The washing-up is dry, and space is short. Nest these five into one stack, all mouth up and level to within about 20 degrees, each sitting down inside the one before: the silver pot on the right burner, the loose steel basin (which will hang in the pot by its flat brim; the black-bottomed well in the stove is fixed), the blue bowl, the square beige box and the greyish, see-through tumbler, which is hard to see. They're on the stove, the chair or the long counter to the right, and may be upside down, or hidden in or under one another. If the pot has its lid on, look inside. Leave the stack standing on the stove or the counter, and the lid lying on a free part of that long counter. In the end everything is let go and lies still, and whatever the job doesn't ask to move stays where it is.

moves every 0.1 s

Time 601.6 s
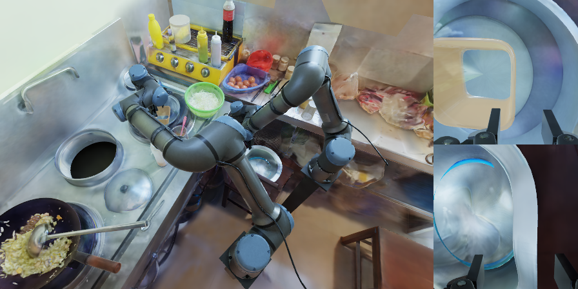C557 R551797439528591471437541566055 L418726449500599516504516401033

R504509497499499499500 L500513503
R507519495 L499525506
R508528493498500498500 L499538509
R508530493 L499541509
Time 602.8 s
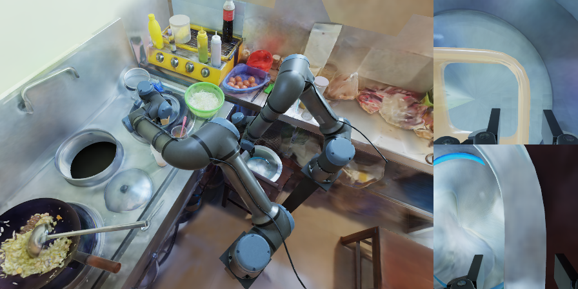C557 R556816434530590469438543565055 L417752455500599516504516401033

hold
hold
R500500501499500500460 L499500500500500500466
R500499501499500500460 L500499500500500500466
R500499501499500500460 L500499500500500500467
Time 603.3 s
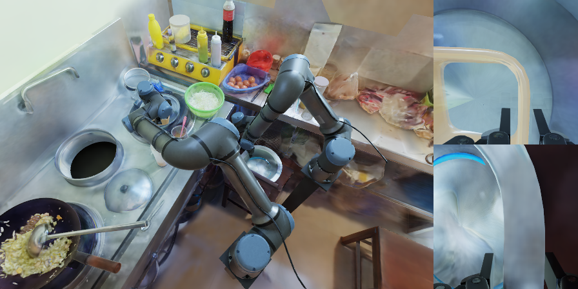C557 R556816435530590468438544565033 L417752455500599516504516401011

R500500500500500500460 L500499500500500500482
R502492499500500500475 L500490500500500500495
R504483499500500500474 L500482500500500500495
R507469498500499500474 L499466500500500501495
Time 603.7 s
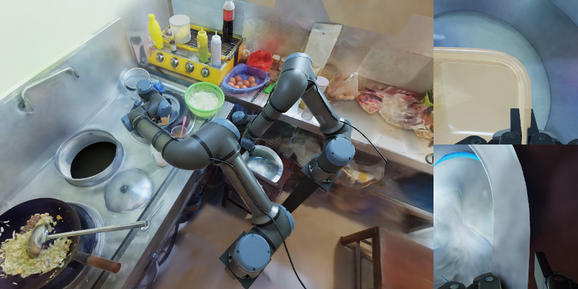C557 R557812434530590468438544565025 L417749454500599515504515401005

R508461499 L499456501
R508449499 L500446499
R507443500500500500477 L501442498
R505439502500500500480 L501440493
